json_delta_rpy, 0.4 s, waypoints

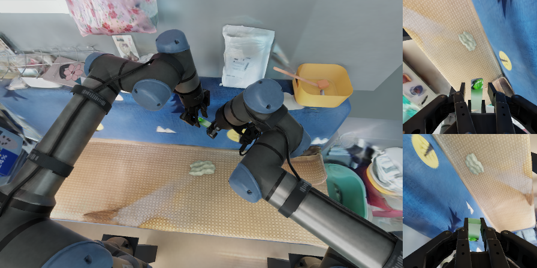R 448 20 900, 25 39 -89, -87 49 -3, 22. L 471 62 905, -6 -18 -98, 87 -49 4, 42. Camera 79 -2 1510, 48 8 -87, 9 -99 -5

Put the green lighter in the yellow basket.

{"right": {"position": {"x": 0.0, "y": 0.1, "z": 0.1}, "grip": 0.00}, "left": {"position": {"x": 8.4, "y": 15.6, "z": 18.2}, "grip": 0.59}}
